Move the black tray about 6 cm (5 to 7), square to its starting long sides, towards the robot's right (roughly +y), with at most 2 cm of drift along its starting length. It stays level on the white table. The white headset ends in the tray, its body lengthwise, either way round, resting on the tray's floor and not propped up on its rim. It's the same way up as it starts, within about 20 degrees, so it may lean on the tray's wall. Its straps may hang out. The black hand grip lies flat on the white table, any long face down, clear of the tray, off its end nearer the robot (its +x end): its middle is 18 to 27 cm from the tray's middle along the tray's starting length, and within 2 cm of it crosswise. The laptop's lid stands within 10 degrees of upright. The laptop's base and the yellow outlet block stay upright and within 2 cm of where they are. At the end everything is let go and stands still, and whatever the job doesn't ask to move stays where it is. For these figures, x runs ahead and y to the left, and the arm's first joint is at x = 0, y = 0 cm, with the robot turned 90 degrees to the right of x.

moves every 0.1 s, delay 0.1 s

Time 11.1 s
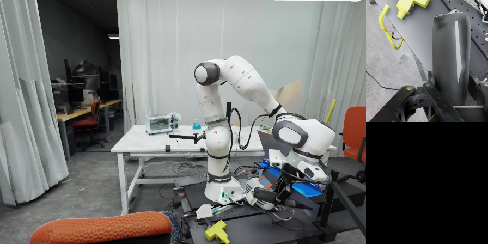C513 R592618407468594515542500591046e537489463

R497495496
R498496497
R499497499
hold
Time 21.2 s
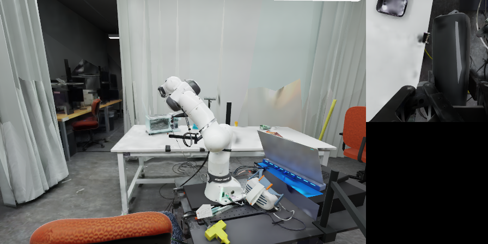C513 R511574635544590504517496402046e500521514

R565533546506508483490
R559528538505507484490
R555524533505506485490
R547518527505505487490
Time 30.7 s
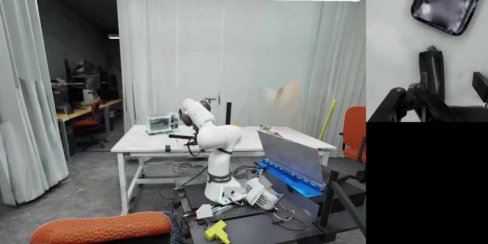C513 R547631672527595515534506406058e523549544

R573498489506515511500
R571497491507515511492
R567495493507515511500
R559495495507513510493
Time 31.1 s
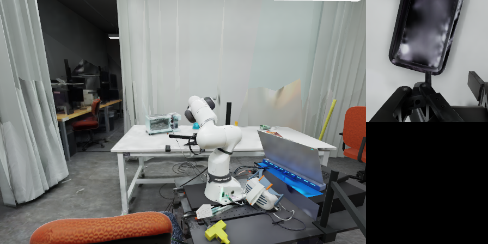C513 R567631670522596516518512402052e529545544

R552494496507512510500
R543495498507510509494
R538495499507508508500
R530495500506506506500
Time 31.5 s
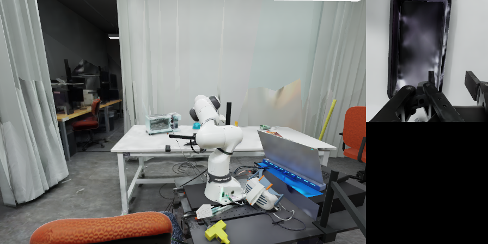C513 R586631668515597518502518402044e538544545

R524495500505505505500
R516495501505503504500
R510495503504502503500
R505495503504501502500
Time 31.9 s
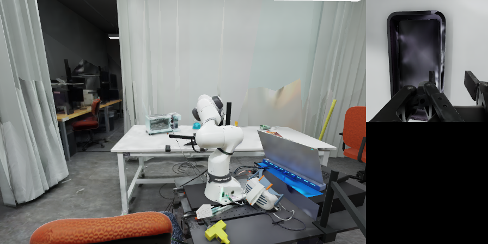C513 R593631667513597519496519402044e541543545

R502495503504500502500
R501495504503500502500
R502496503503500501500
R502496503503500501500
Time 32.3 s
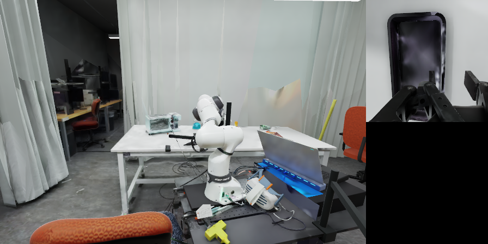C513 R593630667513597519496520402044e542543545

R502495503503500501500
R502496501
R502497500
hold
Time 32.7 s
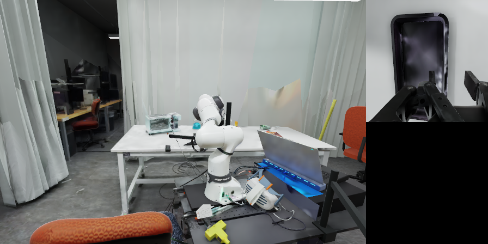C513 R594629668512597521495522403044e542543545

hold
hold
hold
hold
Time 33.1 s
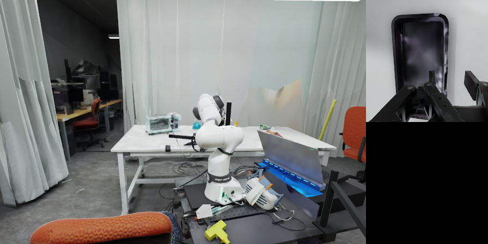C513 R594629668512597522495523403044e542542545

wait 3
R497503501
R494506501
R486515502
R479523503
R475531505
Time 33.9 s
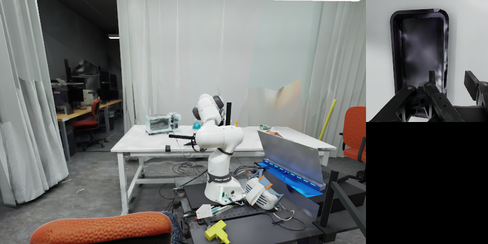C513 R591631668511597522496523403044e542542545

R474537507
R481540508
R487540509500503498500
R496536509500503498500
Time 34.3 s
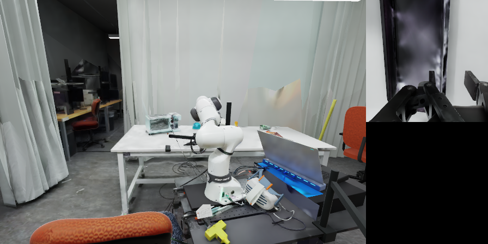C513 R582641668510597522497522402044e538546546

R502531511500503498500
R505524513501502498500
R506520514
R506516513
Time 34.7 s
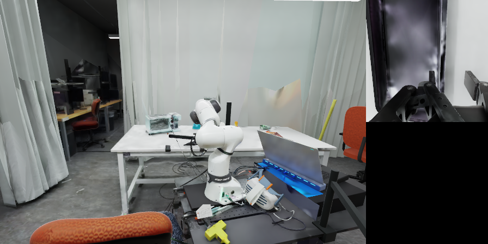C513 R581648669510597521497521402044e538550547

R505513512
R504510511
R503508511
R502507510
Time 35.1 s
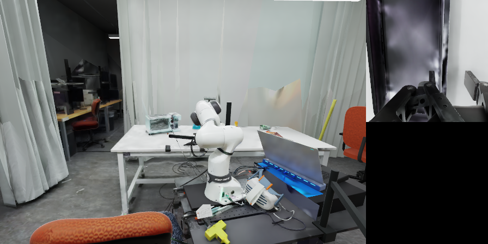C513 R582650669511597521497522402044e539552547

R502506509
R502506509
R503507509
R502506508
